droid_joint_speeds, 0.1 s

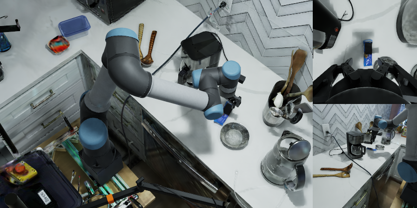R joints -217 -68 103 -128 -86 -50, 567 -237 108, 9 2 -100, 23 -97 0, 83. Camera -310 -706 1645, 36 38 -85, 73 -69 0

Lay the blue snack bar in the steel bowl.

[-0.02, 0.06, -0.09, 0.08, 0.00, -0.03, 0.02]
